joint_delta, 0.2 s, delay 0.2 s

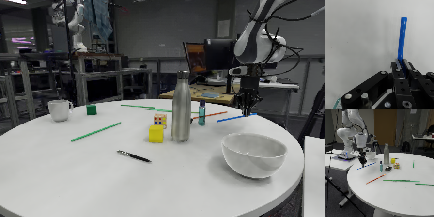R joints -27 13 -7 -144 8 156 -108, 380 -270 61, 1 1 -100, -91 41 -1, 7. Camera 196 605 285, 57 -78 -24, -81 -59 0

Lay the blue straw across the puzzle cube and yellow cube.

R553452508618449330582494
